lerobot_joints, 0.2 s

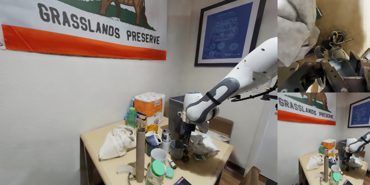R joints -4 19 -3 -127 1 146 -25, 546 -66 108, 0 0 -100, -28 96 0, 42. Camera 251 565 589, 76 -60 -23, -61 -79 2
{"j1.pos": -3.9, "j2.pos": 18.8, "j3.pos": -3.0, "j4.pos": -127.2, "j5.pos": 1.2, "j6.pos": 145.6, "j7.pos": -25.3, "grip.pos": 48}

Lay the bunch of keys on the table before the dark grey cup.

{"j1.pos": -3.9, "j2.pos": 19.7, "j3.pos": -2.8, "j4.pos": -128.0, "j5.pos": 1.5, "j6.pos": 147.4, "j7.pos": -25.4, "grip.pos": 48}
